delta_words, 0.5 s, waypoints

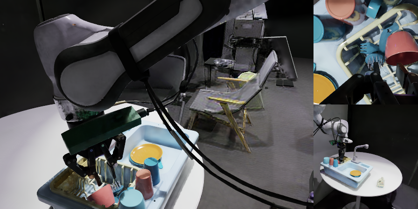R -120 387 433, 16 99 1, -84 14 -52, 28. Camera 497, 0 43 90, 100 0 0

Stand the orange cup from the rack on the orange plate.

R right 10 down 12 near 11 tipaway 1 ccw 1 tipleft 1 open 1
